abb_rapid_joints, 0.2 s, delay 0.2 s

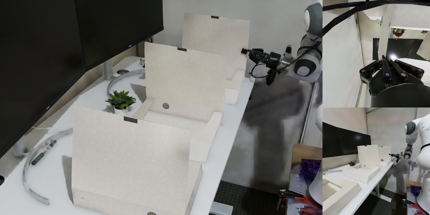R joints -55 24 -19 -122 116 83 -146, 419 -513 158, 98 1 21, 0 100 -5, 2. Camera 242 1088 745, 30 -81 -50, -94 -35 1
MoveAbsJ [-54.9,24.4,-19.4,-122.3,116.0,83.0,-146.3], vmax, fine, tool0;
g_MoveTo 2.1;

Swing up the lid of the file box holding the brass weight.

MoveAbsJ [-54.4,23.5,-19.8,-124.2,113.7,81.0,-153.0], vmax, fine, tool0;
g_MoveTo 0.0;
